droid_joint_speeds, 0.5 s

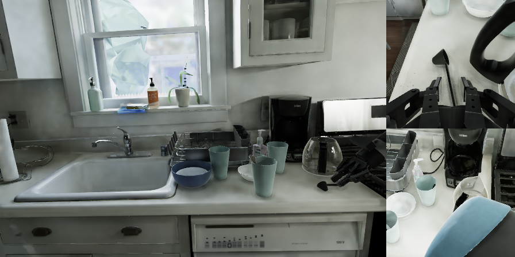R joints -238 -64 114 -112 -47 -128, 492 -219 29, 40 65 -65, 85 -52 0, 30. Camera 61 629 426, 86 -47 -22, -49 -87 -5

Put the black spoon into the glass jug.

[0.00, 0.00, 0.00, 0.00, 0.00, 0.00, 1.00]
